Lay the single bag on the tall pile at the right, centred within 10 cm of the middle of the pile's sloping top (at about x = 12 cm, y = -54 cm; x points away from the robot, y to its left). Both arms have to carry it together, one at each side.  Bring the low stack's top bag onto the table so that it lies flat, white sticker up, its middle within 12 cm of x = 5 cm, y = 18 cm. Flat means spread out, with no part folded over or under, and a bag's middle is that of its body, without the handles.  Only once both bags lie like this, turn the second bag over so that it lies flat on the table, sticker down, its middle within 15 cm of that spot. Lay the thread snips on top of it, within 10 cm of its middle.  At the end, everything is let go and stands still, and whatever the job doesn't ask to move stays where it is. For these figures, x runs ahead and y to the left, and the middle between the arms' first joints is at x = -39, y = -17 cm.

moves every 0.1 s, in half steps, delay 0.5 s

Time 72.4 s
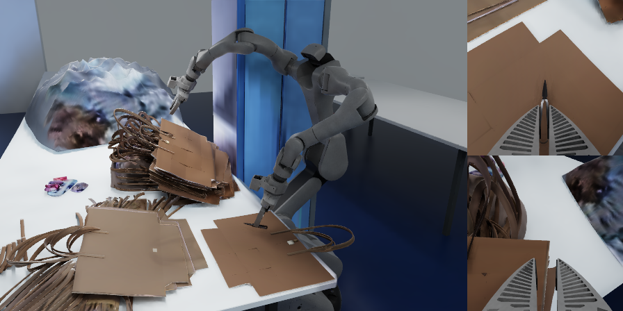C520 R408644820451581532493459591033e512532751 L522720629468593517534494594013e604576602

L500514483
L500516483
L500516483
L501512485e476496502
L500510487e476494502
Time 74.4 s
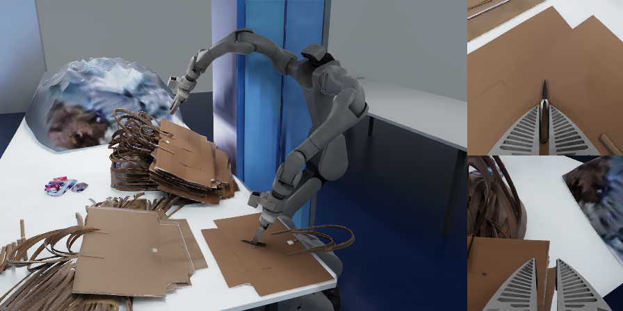C520 R408644820451581532493459591033e512532751 L519729610467593517534495594013e595577603

L499386497503500492500
L493376495503500492500
L493376495503500492500
L496426494
L488468491
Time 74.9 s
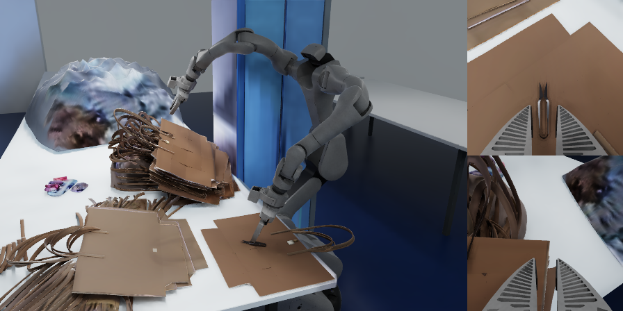C520 R408644820451581532493459591033e512532751 L520721610468593517533494594042e599574602

L501496498
L504500500
L504500500
L505502498
hold
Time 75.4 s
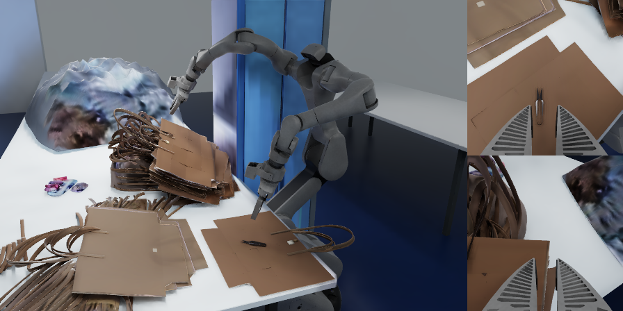C520 R408644820451581532493459591033e512532751 L519697610473594520533489594042e608566603

hold
hold
hold
hold
hold
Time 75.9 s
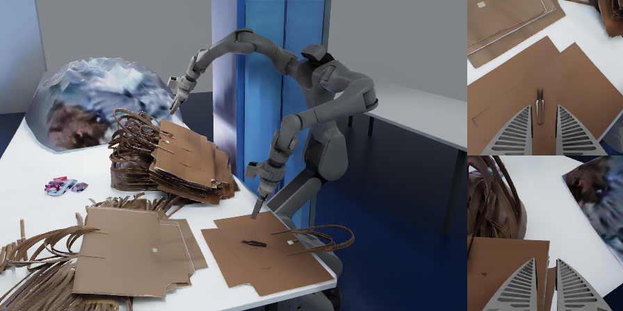C520 R408644820451581532493459591033e512532751 L519697610473594520533490594042e608566603

hold
hold
hold
hold
hold
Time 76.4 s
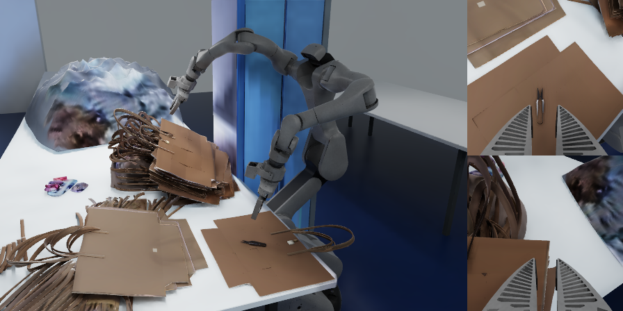C520 R408644820451581532493459591033e512532751 L519697610474594520533490594042e608566603

hold
hold
hold
hold
hold
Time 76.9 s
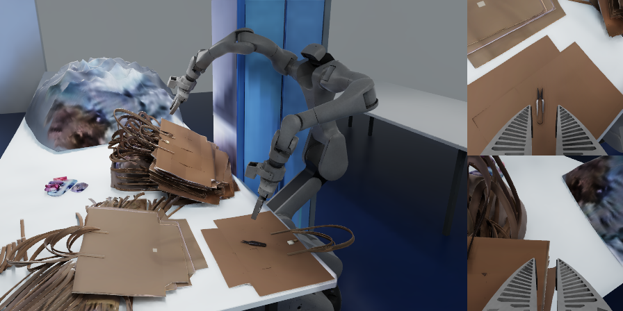C520 R408644820451581532493459591033e512532751 L519697610474594520533490594042e608566603

done
